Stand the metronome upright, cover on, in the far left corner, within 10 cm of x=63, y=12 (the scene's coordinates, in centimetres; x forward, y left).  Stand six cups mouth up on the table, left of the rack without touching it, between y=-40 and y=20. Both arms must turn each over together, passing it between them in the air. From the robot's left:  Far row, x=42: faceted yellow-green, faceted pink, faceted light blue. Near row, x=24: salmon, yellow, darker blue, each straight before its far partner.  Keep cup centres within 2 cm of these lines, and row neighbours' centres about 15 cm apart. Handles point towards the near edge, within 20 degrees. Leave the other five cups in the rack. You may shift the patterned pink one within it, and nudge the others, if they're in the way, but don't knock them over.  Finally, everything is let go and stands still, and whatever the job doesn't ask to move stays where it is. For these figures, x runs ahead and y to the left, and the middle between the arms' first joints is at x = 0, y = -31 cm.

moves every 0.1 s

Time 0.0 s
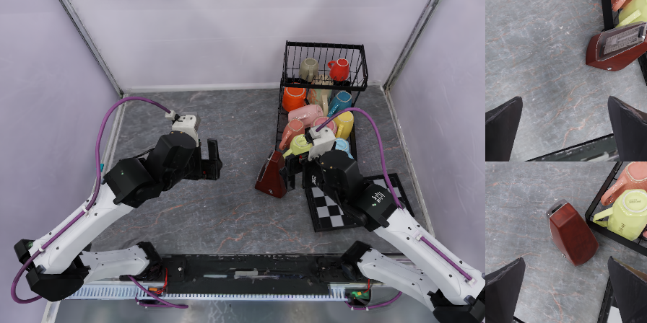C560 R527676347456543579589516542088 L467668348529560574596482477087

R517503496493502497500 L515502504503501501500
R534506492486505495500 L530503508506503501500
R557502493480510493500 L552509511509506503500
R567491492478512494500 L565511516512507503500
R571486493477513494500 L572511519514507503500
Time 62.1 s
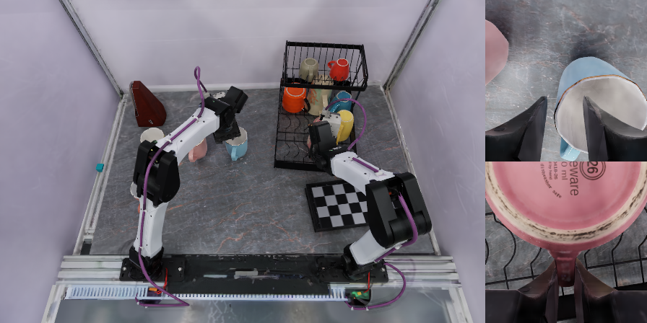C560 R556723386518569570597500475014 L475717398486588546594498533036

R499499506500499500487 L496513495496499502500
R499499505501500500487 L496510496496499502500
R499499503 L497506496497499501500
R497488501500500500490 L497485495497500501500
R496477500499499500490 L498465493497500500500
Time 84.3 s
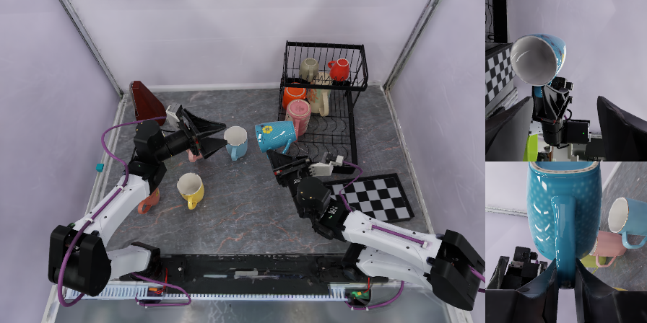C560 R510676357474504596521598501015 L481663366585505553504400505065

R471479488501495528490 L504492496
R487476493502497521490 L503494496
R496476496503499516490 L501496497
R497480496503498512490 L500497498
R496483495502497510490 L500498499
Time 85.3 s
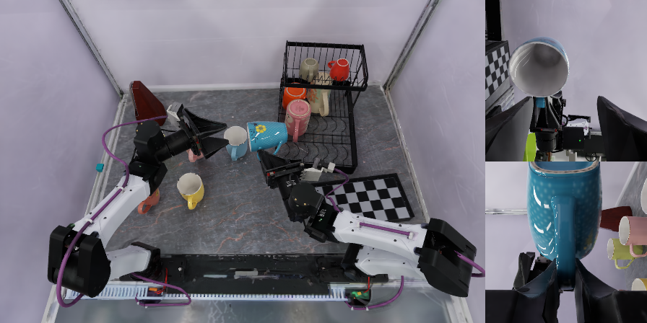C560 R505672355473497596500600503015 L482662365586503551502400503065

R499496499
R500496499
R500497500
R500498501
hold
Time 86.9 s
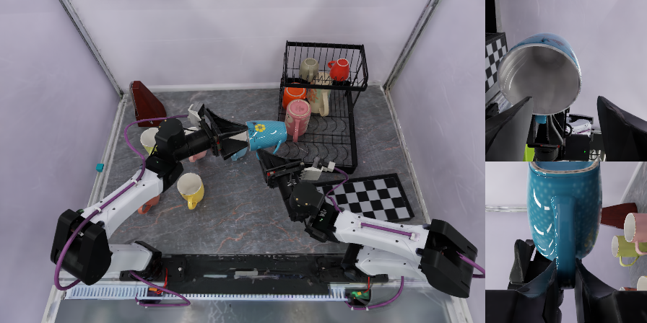C560 R505670355471496596498600504015 L496662364588506547504400505065

R500503500 L528491521502494499500
R500502500 L527491521502495499500
R500502500 L518492518502495498460
L508495514502495498460
L501497511502495498460
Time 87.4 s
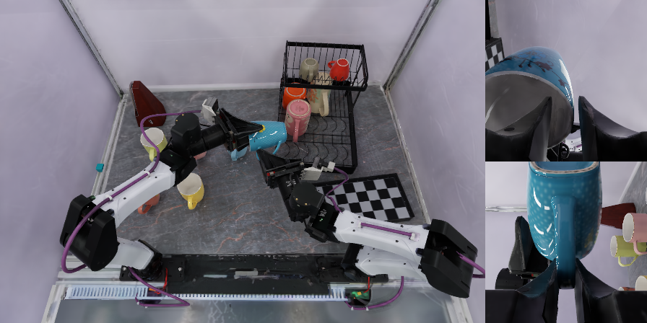C560 R505670355471497596499600503015 L505661367588506548504400504025

L499496511502496498473
L499497510501496499477
R500503500 L500497508501497498489
R500503500 L500497506499498498490
R500503500 L500497506498498498490
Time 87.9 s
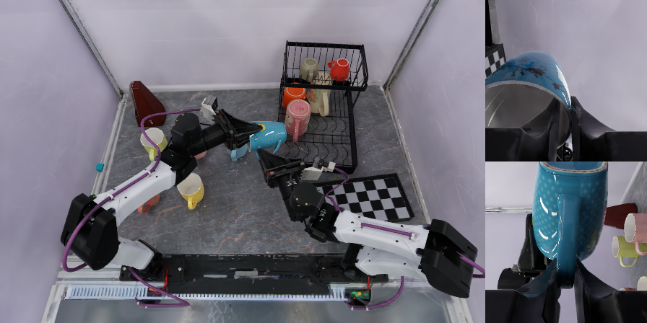C560 R505670355472496596498600504015 L505661368587505549505400501011

R500503500 L499497505498498498490
R501503500500501498532 L499496505498498498490
R502504500499501498532 L499496504498498498490
R505508484499500496528 L483503499498499503492
R508515469497498494500 L467502491502501507494
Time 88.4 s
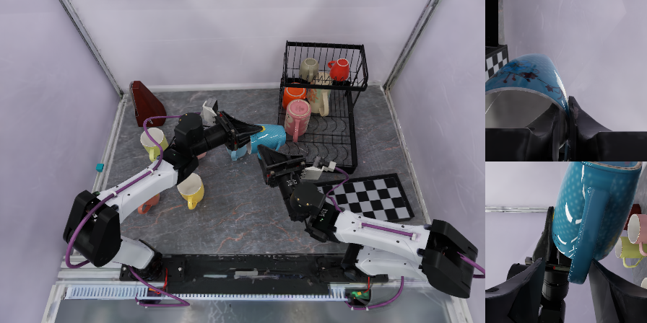C560 R505668353471494595497600505046 L504665371585510552506401510007

R518505462497491494500 L464520484504501522494
R529497466497485494500 L468540478505501535494
R538490482499488495500 L481561472504503546494
R533495493499490494500 L489571472502504552494
R512512498496492491500 L490567473501505553494
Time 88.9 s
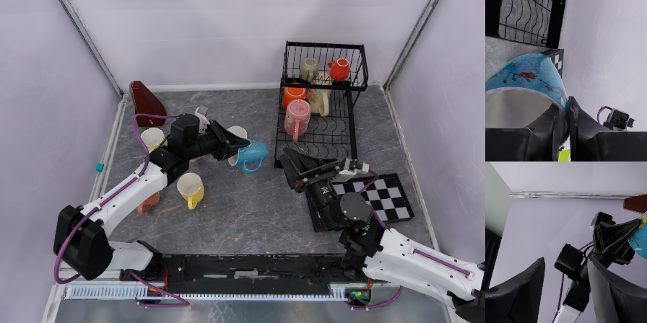C560 R520652343463483591487598513046 L495679366573542554543410513007

R494525500493492489500 L487561476501506554494
R488528498492493491500 L484559479498505554494
R490524498493495493500 L480558479496505555494
R493520499494497495500 L478555478493505555494
R495517500495498496500 L475550477492505555494
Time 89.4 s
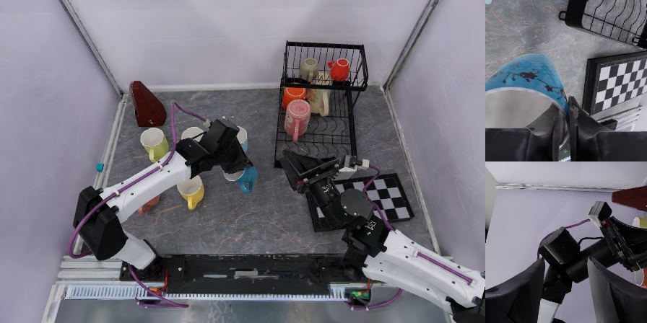C560 R519655343458488590494599510046 L496698359538579548585450515007

R496515501495499497500 L477546479492505553494
R498511501496500498500 L478544480492505552494
R499508501 L478545482493505541494
R499505501 L478546485494505530494
R499502501 L473531487495504520494
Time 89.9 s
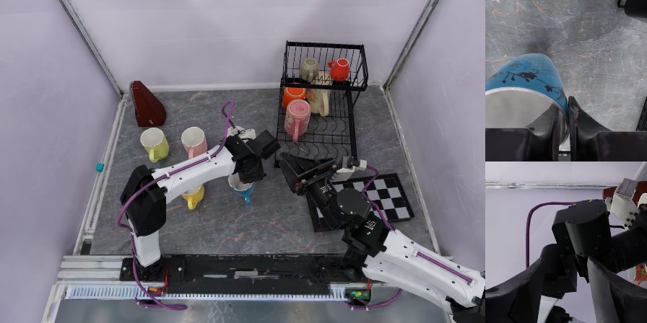C560 R518658343457493590496600506046 L499714356504591541598489514007

L474517490496504514494
L476510490497504512494
L477509490497504511494
R501498500 L477509490497504511494
R502498500 L477509489496504511494
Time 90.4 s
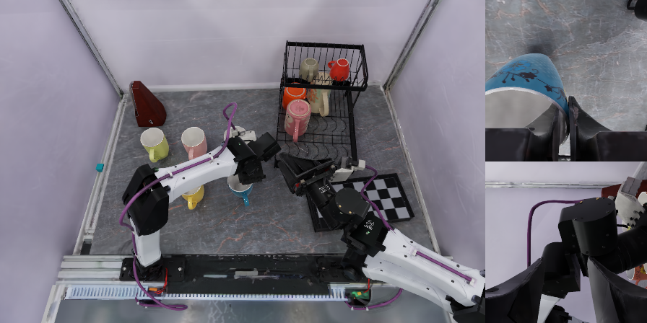C560 R517659343456493590496600506046 L497716356501591541599493515007

R502498500 L479507489496504510494
R501498500 L483503491497504508494
R501498500 L489500495498503505494
R501498500 L494498497499502503494
L498497499
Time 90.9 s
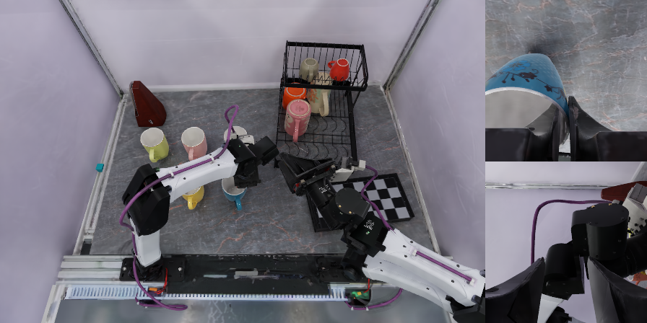C560 R518659343457493590496600506046 L492718353494592538599502511007

L500496501
L502496501
L502496502
L502496502
L502496502
L502496502
L502497502
L502497502
L502497502
L505503501501505497494
L508509501500511495494
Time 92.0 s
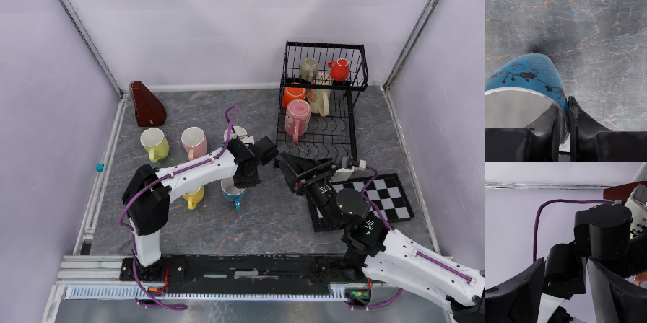C560 R518658343457493590495600506046 L492718353494592538600502510007

L506516499499513496494
L503524495496514497494
L503522494495511498494
L504516495496507497494
L506509497497505497494
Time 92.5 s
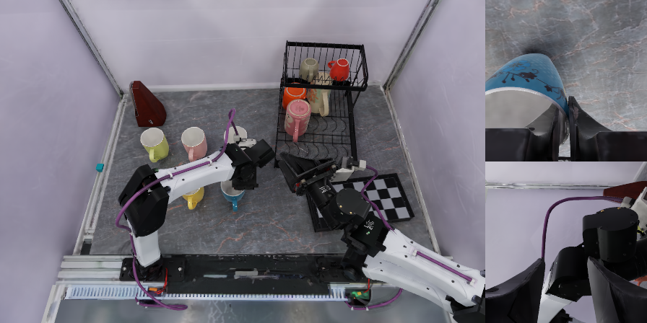C560 R518658343457493590495600506046 L492722353499593538600502499007

L506508497498503497494
L504508497497502497530
L503508496497502497530
L503507496497502498527
L502508496497501499500
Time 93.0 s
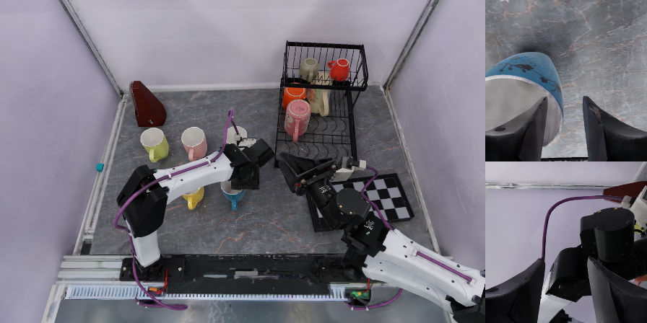C560 R518658343457493590496600506046 L493722353503593538600499496036

L501508496
L500507497
L499507498
L496489497498500503500
L493473496498500504500
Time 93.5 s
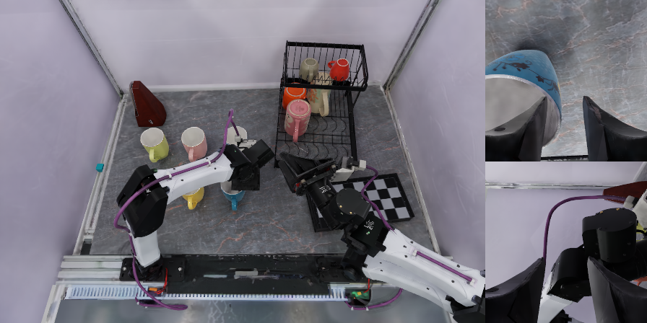C560 R518658343457493590496600506046 L493722352503593536600498496036

L488454499501500504500
L485439503505501502500
L465435505511502502510
L447433508517503502510
L432434509522503503514
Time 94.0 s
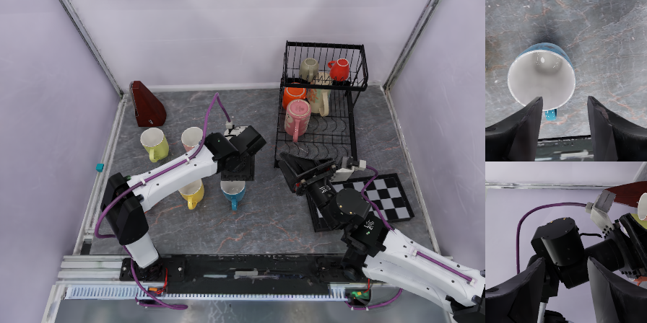C560 R518658343457493590496600506046 L486702353507589544600495493046

L426441509523503505508
L428447509523503506506
L431450511523504506500
L434451512523504505500
L437448514525504504500
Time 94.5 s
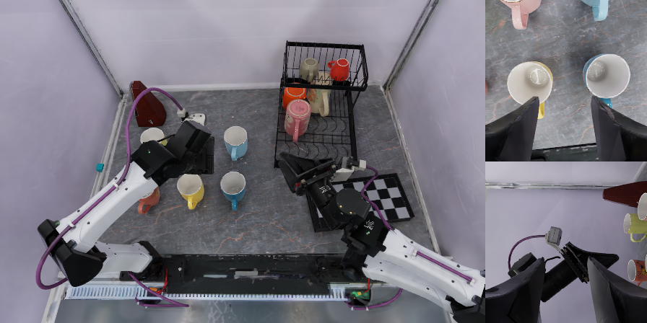C560 R518658343457493590496600506046 L459682355509575566599497490053

L448461518521501503500
L460475522516500503500
L480491519508501503500
L496499515504503502500
L505499509502504501500
